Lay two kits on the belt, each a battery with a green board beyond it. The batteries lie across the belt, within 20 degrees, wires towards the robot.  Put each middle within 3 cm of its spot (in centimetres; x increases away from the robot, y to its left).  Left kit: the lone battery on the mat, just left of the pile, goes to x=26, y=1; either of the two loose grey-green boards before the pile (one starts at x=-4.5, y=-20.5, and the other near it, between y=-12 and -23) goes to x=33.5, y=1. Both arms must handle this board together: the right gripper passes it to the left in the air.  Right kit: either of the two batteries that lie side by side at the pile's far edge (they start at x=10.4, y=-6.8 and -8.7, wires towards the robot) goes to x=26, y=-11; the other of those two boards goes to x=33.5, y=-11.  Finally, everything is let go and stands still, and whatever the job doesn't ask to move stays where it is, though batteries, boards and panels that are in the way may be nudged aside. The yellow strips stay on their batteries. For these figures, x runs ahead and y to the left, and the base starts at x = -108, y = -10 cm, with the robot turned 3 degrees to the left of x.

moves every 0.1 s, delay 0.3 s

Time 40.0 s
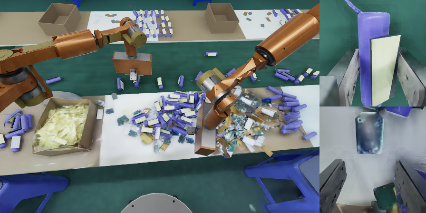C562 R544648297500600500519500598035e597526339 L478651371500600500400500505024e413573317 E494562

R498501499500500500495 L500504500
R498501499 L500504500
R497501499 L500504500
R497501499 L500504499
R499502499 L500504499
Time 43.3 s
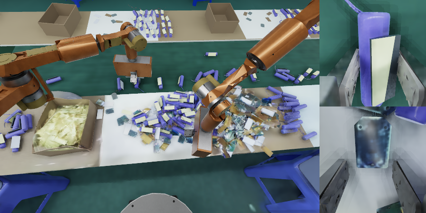C562 R543654296500600500519500598031e591526338 L478656371500600500400500505023e414575316 E494562

L500502499
L500502500
L500502500
hold
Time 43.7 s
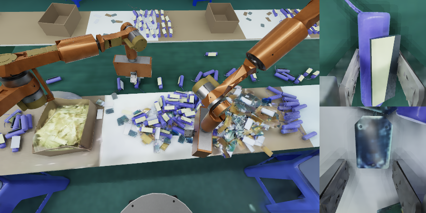C562 R543654296500600500519500598031e590526338 L478656371500600500400500505023e414575316 E494562

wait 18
R500502500
R500503499
R500504499
R500504500
R500503500
R500503499
R500504499
R500503499
R500500500
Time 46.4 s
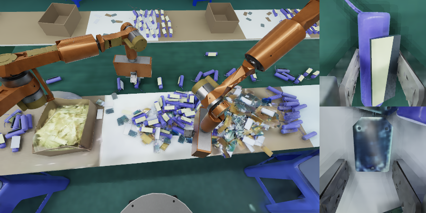C562 R543655296500600500519500598031e590527338 L478656371500600500400500505023e414575316 E494562

hold
R500500500
hold
R500502499
R500503499
R500500500
R500500500
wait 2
R500501500500500500487 L500502499500500500514
R500502500500500500487 L500502499500500500513
R500502499500500500495
R500500499500500500495
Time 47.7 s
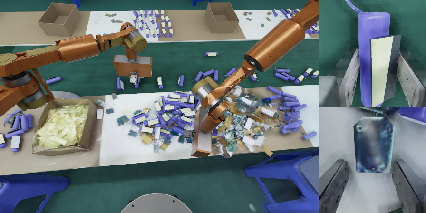C562 R543655296500600500519500598023e589527338 L478656371500600500400500505032e414575316 E494562

R499488502500499500495 L500489499500501500500
R497476505499498501505 L500477497501502500500
R485472520499492503500 L501470490505507498500
R475471533499487505500e518477496 L501468483508512496500
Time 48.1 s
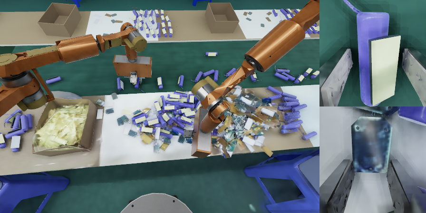C562 R543654296501600500518500598023e591525338 L478655370500600501400500506036e411575317 E494562

R473471537499488505500 L499468481509513495500
R473471537499488505500 L499468481509512496500
R473471536499487505500 L499469481508512496500
R473472535499487505500 L500469481508512496500
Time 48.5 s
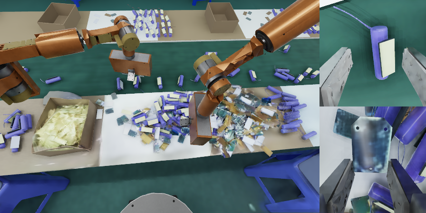C562 R534641308495600498501502600023e597517337 L479641364506599510402504521036e400571319 E494562

R472472534498488505500 L500468481509512496500
R471472534498488505500 L502467480509513495500
R470472533498487505500 L502468481508512495500
R470472533498487505500 L502468481508512496500
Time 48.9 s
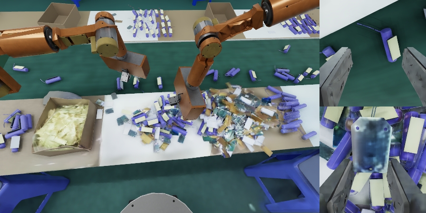C562 R522628323488599494479503598023e603516337 L479627355515597521408506540036e388568319 E494562

R469472531498487505500 L503468481509512496500
R468473530499487505500 L504467481509512496500
R467475525499487505500 L506470484509513496500
R467476520498487504500 L509472486509513495500
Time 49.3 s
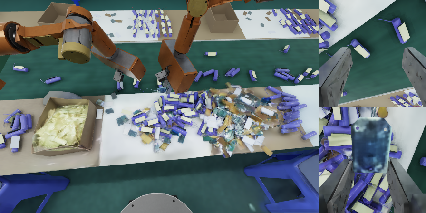C562 R509615338482598488459503591023e600518337 L481612346526592529418505557036e380564319 E494562

R472482508498487504500 L509478494508512495500
R478487498498487505500 L509484501508512496500
R489494497499493503500 L504493501505506498500
R497500499
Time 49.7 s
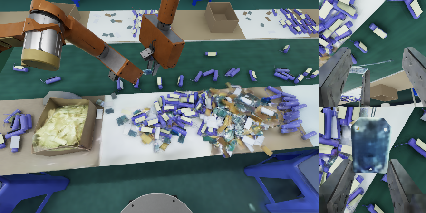C562 R495604347477596482441501580023e592521337 L484600340539585535432501573036e376561318 E494562

hold
hold
hold
R499496499
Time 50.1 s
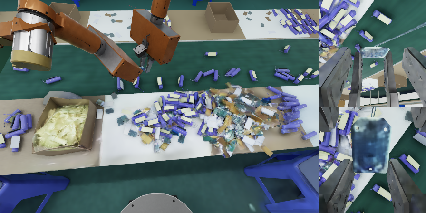C562 R492603346476595480436500577023e589522337 L486597342542583537435499576036e374561318 E494562

R497491499
R496491499
R497492499
R499496500
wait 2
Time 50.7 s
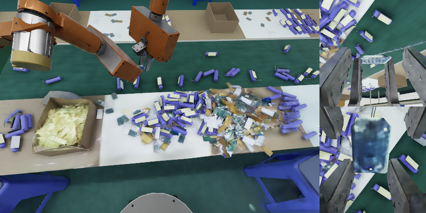C562 R491600346476595480436500576023e589521337 L486597342542583537435499576036e374561318 E494562

hold
L500500501500500500481
L500500501500500500481
L500501500500500500494
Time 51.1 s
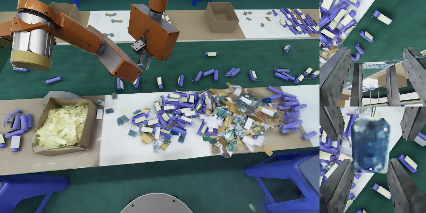C562 R491599346476595480436500577023e588521337 L486597342542583537435499576036e374561318 E494562

L500501500499500500494
L500501500499500500494
L500501500500500500504
hold
R499501500500500500514
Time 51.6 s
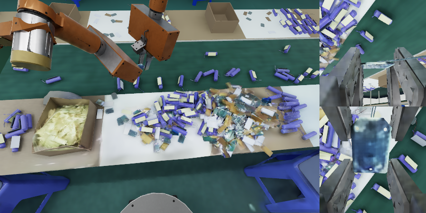C562 R491599346476595480436500577023e588521337 L486597341543583537436499576023e374561318 E494562

R500501500500500500511
hold
hold
hold
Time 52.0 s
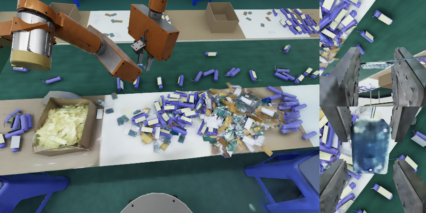C562 R491599346476595480436500577035e588520337 L486597341543583537436499576023e374561318 E494562

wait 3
R510493504
R521485508
R531478512
R536475514
R521485509
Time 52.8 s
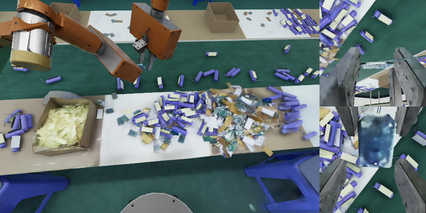C562 R495596347476595480436500577035e592519337 L486597341543583537435499576023e374561318 E494562

R505497503
hold
hold
hold
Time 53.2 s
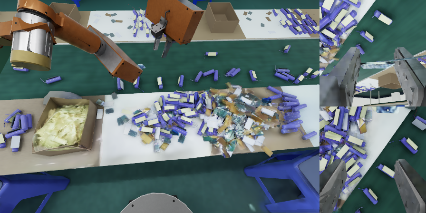C562 R505589351476595480436500577035e601515336 L486597341543583536436499577023e374561318 E494562

L501504503e501502500
L503513514498499500500e503504500
L505526526496497501500e506507500
L505539537495496502500e509509500
L503548544495495502500e510512500
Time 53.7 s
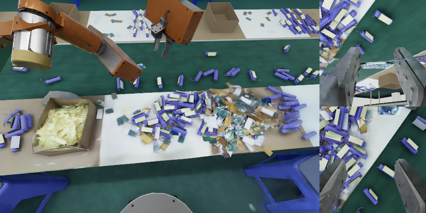C562 R505589351476595480436500577035e600515336 L486599344542583536435500576023e375562318 E494562

L497555550496494502500e510514499
L491558553497494502500e510514499
L485556551498494502500e510514499
L481552547500494503500e510513499
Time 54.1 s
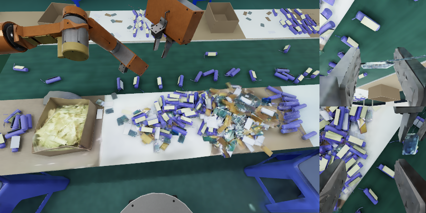C562 R505589351476595480436500577035e600515336 L487619364537586534430503571023e379566318 E494562

L480545540501495503500e509512499
L483533530501496502500e507509499
L489520517e504506499
L496508506e501503500
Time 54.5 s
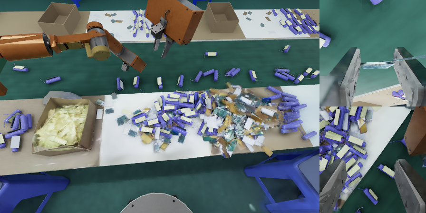C562 R505589351476595480436500577035e600515336 L479641385531588536424500565023e382571318 E494562

L499502501
hold
hold
hold
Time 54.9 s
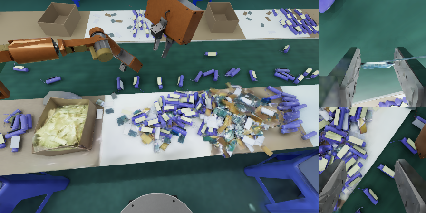C562 R505589351476595480436500577035e600515337 L476646389529588537422499563023e384573317 E494562

R502507496500499498500e499503501
R508524487501497495500e498510503
R515544475502495491500e498518505
R522559465503493488500e497526507
R526566457505490488500e498532507
R529567450506488489500e499537507
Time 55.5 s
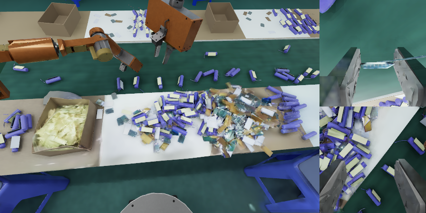C562 R508598345484597481433503574035e600520338 L476646389529588537422499563023e384573317 E494562

R530564446507487492500e499539506
R528557446507486496500e500539504
R524546447506486499500e500538502
R519535450505488501500e500535501
